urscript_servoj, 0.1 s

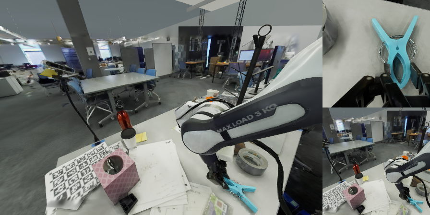R joints 18 58 -11 -77 7 98 -7, 547 94 22, -58 -13 -81, -23 97 1, 33. Camera 519 410 479, 70 -55 -46, -64 -77 -6
servoj([0.3158, 1.0134, -0.1860, -1.3465, 0.1306, 1.7139, -0.1145])
rq_move(158)

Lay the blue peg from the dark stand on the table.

servoj([0.3202, 1.0101, -0.1879, -1.3530, 0.1258, 1.7179, -0.1122])
rq_move(237)
